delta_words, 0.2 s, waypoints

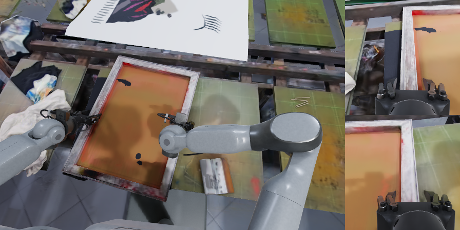R 53 873 383, 15 80 59, 97 0 -25, 68. L -386 871 420, 18 73 66, 96 0 -27, 65. Camera 896, 0 91 43, 100 0 0

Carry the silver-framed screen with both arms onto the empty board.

R down 5 near 1 tipaway 0 close 5 L left 2 down 6 near 1 tipaway 0 close 3
